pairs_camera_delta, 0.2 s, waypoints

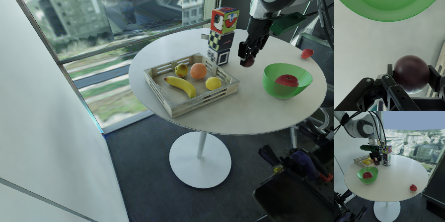R 329 -205 653, 6 67 74, -83 45 -34, 52. Camera 449, -7 -68 -73

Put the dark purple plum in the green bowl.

position x=+33 y=-15 z=-57 rotation rx=-0.7 ry=+0.6 rz=-0.3 grip=-40
